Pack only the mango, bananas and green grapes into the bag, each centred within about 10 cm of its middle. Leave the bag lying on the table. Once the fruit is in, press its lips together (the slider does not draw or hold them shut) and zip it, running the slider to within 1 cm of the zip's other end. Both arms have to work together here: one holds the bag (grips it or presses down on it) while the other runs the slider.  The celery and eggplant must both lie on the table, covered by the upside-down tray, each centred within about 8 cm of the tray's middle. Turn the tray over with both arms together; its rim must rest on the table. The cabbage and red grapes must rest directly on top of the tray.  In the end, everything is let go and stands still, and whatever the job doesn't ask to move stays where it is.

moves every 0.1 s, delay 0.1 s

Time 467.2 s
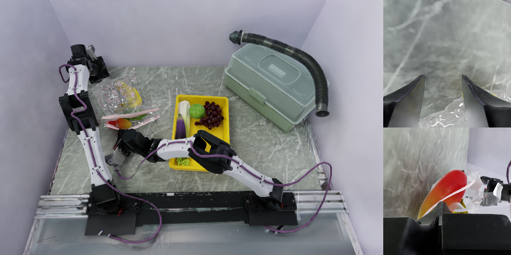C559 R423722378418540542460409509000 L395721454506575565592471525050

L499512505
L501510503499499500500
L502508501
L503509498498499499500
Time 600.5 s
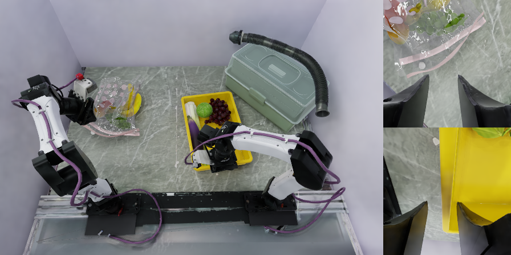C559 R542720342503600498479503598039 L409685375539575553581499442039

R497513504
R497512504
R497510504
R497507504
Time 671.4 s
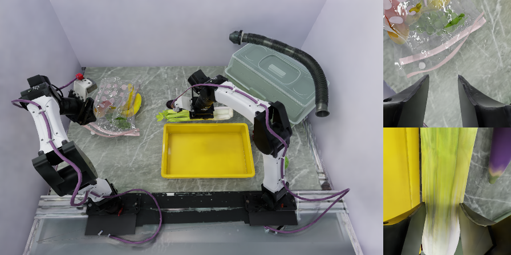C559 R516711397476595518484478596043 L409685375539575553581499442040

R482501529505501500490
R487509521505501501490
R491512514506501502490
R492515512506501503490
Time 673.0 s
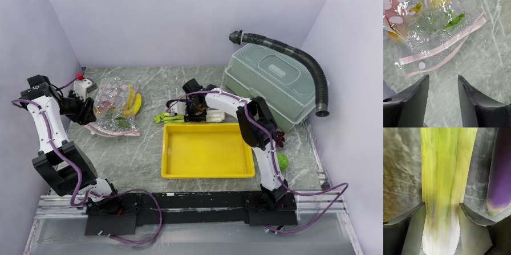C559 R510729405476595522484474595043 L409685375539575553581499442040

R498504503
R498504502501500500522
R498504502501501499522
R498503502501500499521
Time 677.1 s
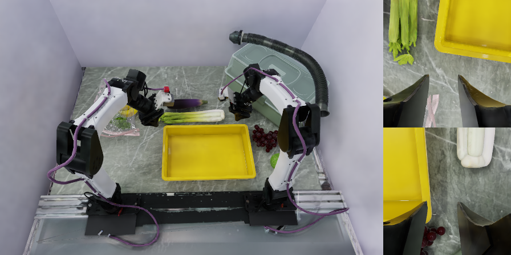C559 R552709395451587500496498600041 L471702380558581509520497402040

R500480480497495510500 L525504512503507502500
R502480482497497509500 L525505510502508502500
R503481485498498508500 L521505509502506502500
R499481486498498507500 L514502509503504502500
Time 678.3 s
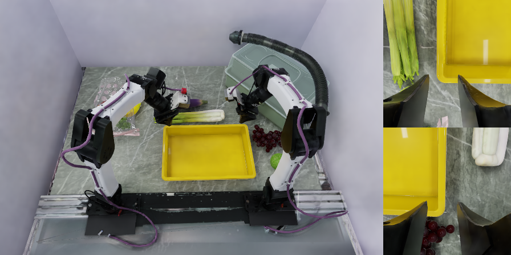C559 R553704389443582493492502600041 L484704384557582502508497400040

R499498502 L501501503502502502500
R500500502 L500501502502502502500
R501501503 L500501502
R501501503 L500501502
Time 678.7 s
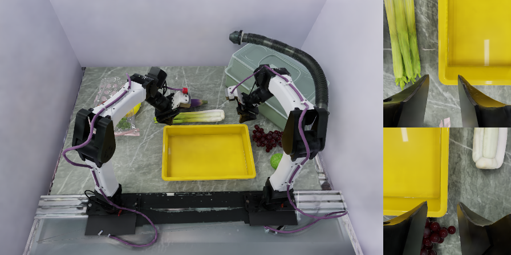C559 R552703389442581493492502600041 L484704384557582502507497400040

R501501503 L500501502
R500501502
R500501502
R500501502
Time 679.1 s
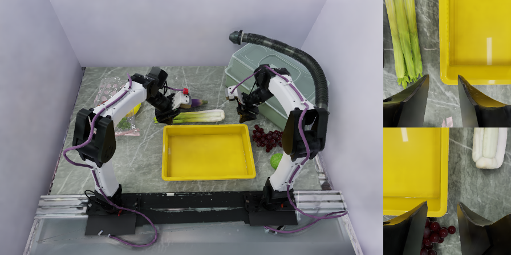C559 R553703389442581494492502600041 L484704384556583502505499400040

R500501502
R500501502
R500501502
hold
R499512501 L503511500
R497524501 L505522500
R495536501 L507534501
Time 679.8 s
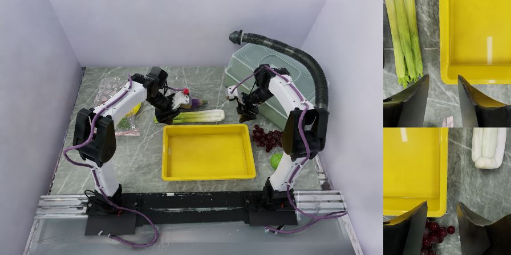C559 R552704389442581495492501600041 L484705385556583502505499400040

R494544497 L507542500
R494539497 L506537501
R492535498 L506530503
R492531498 L506523504501497499500
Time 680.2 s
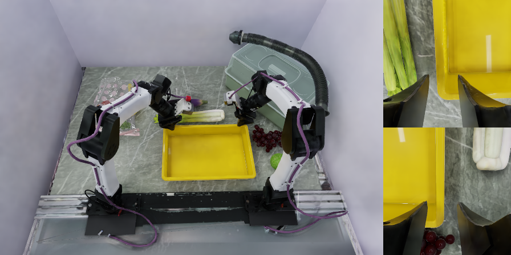C559 R552713390442581496493500600041 L486716384555584500503498400040

R493528497 L505521503501497499500
R494525495497499499500 L504519501500497499500
R495523494497499498500 L502518499499497499500
R495522493496499498500 L502515499499497499500
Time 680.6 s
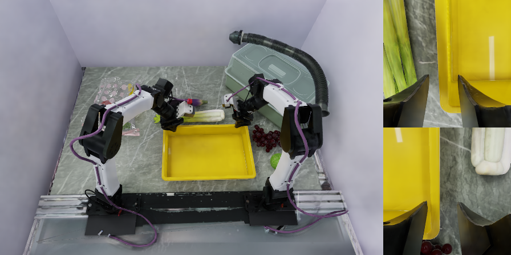C559 R550717391442581497493499600041 L487720385555583501503500400040

R496523491496499498500 L502515499499497499500
R496523491496499498500 L502516498499497500500
R497524490496499498500 L502517497499497500500
R497521490496499498500 L501515497498497500500
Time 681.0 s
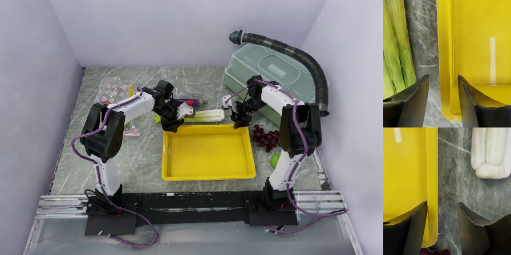C559 R549720391442581497492498600041 L488723385556583502504500400040

R498518491496500498500 L500511498498497500500
R499515491496500498500 L499509498498497500500
R499514490496500498460 L499507498499498500460
R499514490496499498460 L499506498499498500460
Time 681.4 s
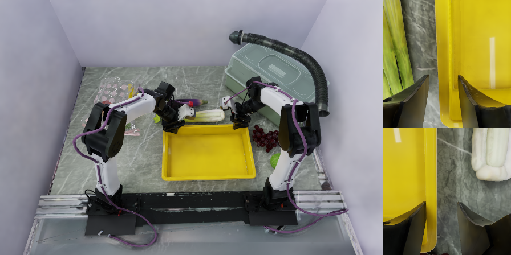C559 R549721391442581497492498600034 L489724385556583502504500400033

R499513491496499498472 L499506497499498500474
R499512492496499498487 L499506498500499500486
R500512492496499498487 L499506498500500500486
R499512492496499498487 L498506497500500500486
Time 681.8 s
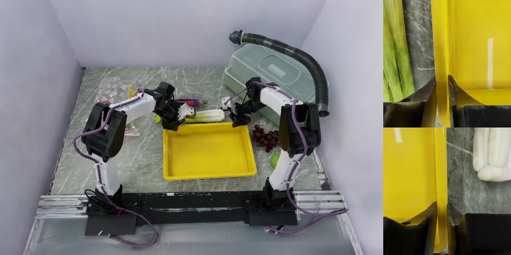C559 R549721391442581497493499600014 L489724385556583503507499400014

R499512492496499498490 L499506498
R500512491496499498490 L499506497
R499512492496499498490 L499506497
R499512492496499498490 L499506497
R500512492496499498490 L499506497
R500512492496499498490 L499506497
R499512492496499498490 L499506497
R499512492496499498490 L499506497
R499512492496499498490 L499506497
R499512492496499498490 L499505497
R500512492496499498490 L499506497
R500512492496499498490 L499506498
R499512492496499498514 L499506497
R499512491496499498513 L499506497
R499512492496499498512 L499506497
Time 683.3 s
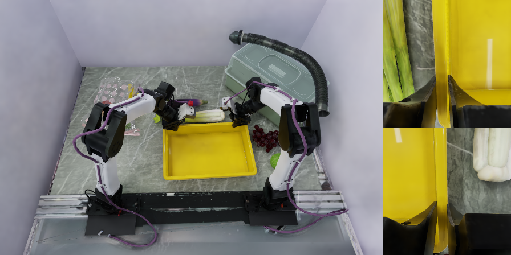C559 R549722391442581496492499600019 L489724385556583503507498400014

R501508493497500498500 L499506497
R502503497 L499506497
R501500498 L499506497
R501499498 L498506498
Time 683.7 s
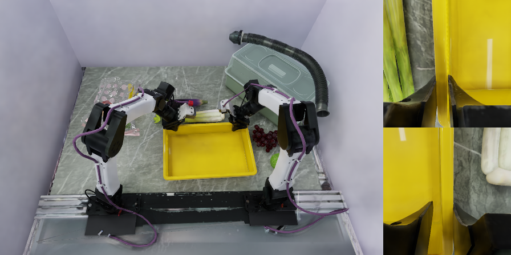C559 R549725389443582494492502600026 L489724385556583503507498400014

R501500498 L499506498
R500501498 L499506497
L499505498
R500501499 L499506497
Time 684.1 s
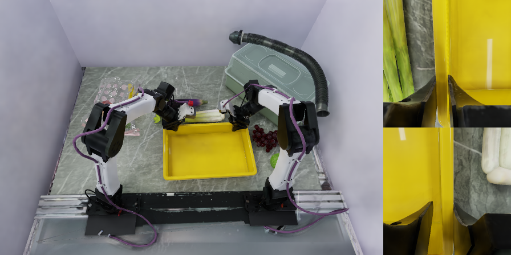C559 R549725389443582494492502600026 L489724385556583503507498400014

R500500500 L499506497
R500499500 L498506497
R500498500500499501474 L498506497
R500497500500499501474 L499506498
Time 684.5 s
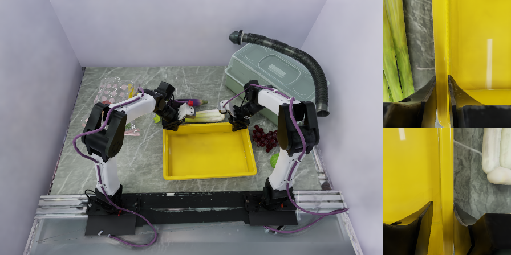C559 R549725389444582495492501600017 L489724385556583502507498400014

R499497499500499501483 L498506498
R499497499500499501487 L498506498
R499497499500499501487 L498506498
R499497499500498501487 L498506498
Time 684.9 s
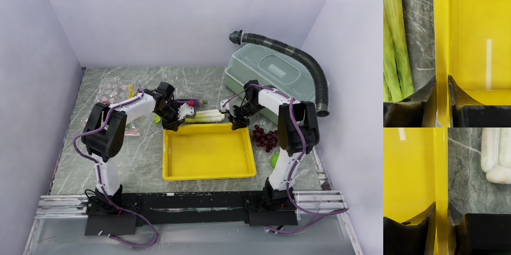C559 R549725389444582495493502600014 L489724385556583502507498400014

R499497499 L498506498
R499497499 L498506498
R499497499 L498506498
R499497499 L498506498
R499497499 L498505498
R499497499 L498506498
R499497500 L498506499
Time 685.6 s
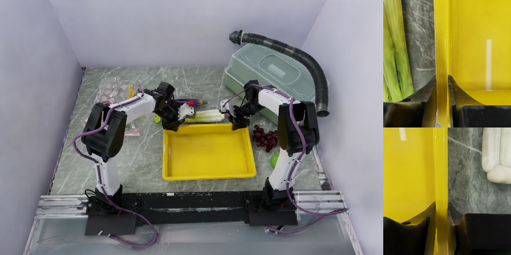C559 R549725389444582494493503600014 L489724385556583502507498400014

R499497501 L498506499
R499497502 L497506499
R498497503 L497506500
R498498504 L497506500
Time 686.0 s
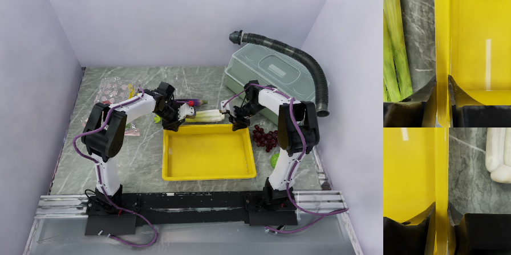C559 R549725388444582492492504600014 L489724385557582502507497400014

R498498504 L497506500
R498498504 L497506500
R498498504 L497506500
R498498504 L497506500
R498498504 L497506500
R498498504 L497506500
R498498504 L497506500
R498498504 L497506500
R498499504 L497506500
R498499503 L497506500
R498499503 L497506500
R498499502 L497506500
R498499503 L497506500
R498499502 L497506500
R498493503503500501490 L496500500503501501490
R498487503505500501490 L496494501505501501490
R497470504510500501490 L495477501510501501490
R496453504515500502490 L494461502515501502490
R495434505520501502490 L493442503521501502490
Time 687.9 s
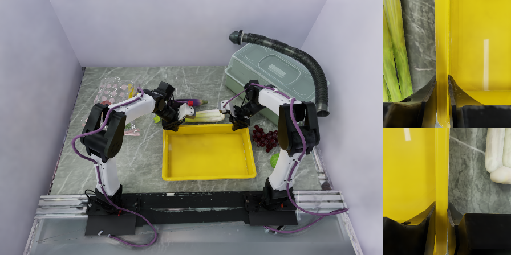C559 R549722389443582495490499600014 L489721384557582504507501400013

R495424504523502502490 L493431504525501502490
R495424501523502501490 L492430503526500502490
R494429499521503501490 L492431500524500502490
R495436497520503501490 L492434499523499502490
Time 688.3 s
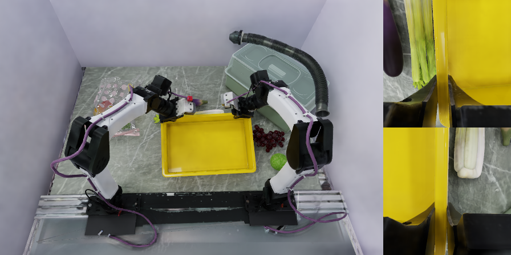C559 R547699391440579516489472595013 L487701387555579526506527404013

R494439497520504501490 L492436498523499502490
R494440497521504502490 L492437499524500502490
R493440499523504502490 L491436501526500502490
R492440502525504503490 L491435503528500502490
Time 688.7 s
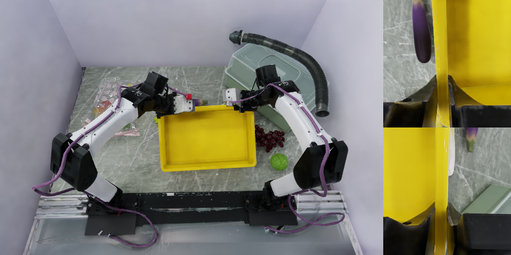C559 R546682390439573532489452587013 L486684386554573542506547412013

R492440504526504503490 L491436504529500502490
R492442505527504504490 L490437505531500502490
R492442507529504504490 L491438506532500502490
R492444508529504504490 L491440507533500502490
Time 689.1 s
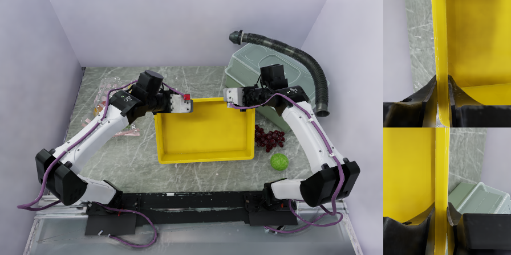C559 R544667389437562547489433573013 L483669385552562559505566425013

R491449508529504505490 L491444507532501502490
R491454509528504505490 L490449508531501502490
R490457511528504505490 L490451508531501502490
R489457514528504505490 L490451510531500502490
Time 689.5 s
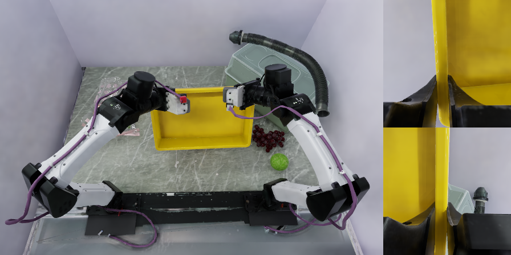C559 R541654390435546561491416554013 L480656386551546572504583444013

R488455516529504505490 L489449511532500502490
R488456518529504506490 L489450513532501503490
R488458519529504506490 L489452515532501503490
R488463520529504507490 L490457515532502503490
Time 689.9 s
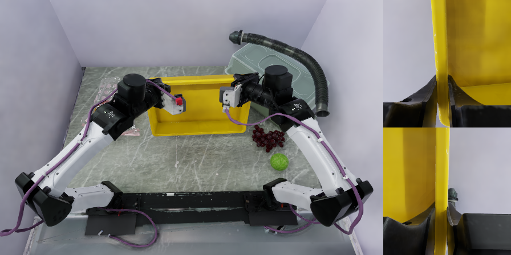C559 R537644392434530569492406533013 L476646389549529582503594465013

R489467519529504507490 L491461514532502502490
R489474519530504507490 L493468513533503502490
R490478518531503508490 L494472513534503503490
R490481519533503508490 L495475513536504503490
